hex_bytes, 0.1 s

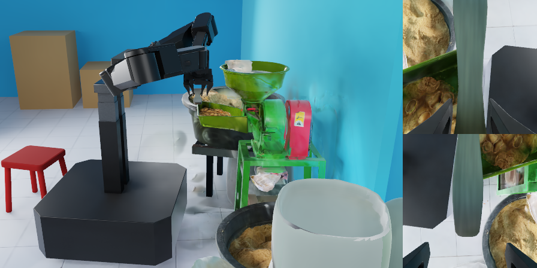R -12 411 1599, -1 92 39, 100 1 2, 65. L -16 458 1766, 1 77 -64, -100 0 -1, 32. Camera 1181, 0 34 94, 100 0 0

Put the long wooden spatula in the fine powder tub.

80080080080080080058D800800800800800800FFF
